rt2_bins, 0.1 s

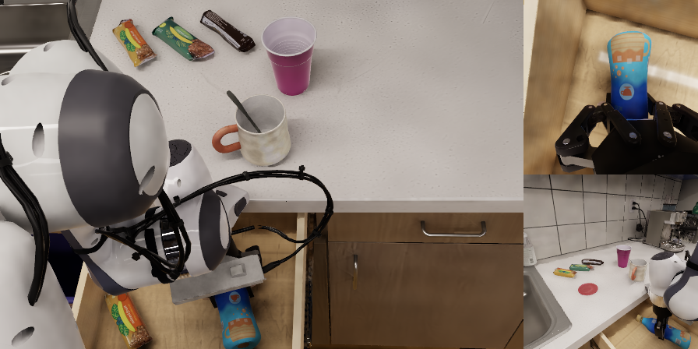R 412 -43 -134, -16 -12 -98, -24 97 -8, 58. Camera -9 -201 841, 56 10 -82, 2 -99 -10

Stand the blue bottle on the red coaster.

0 128 128 128 128 128 128 201
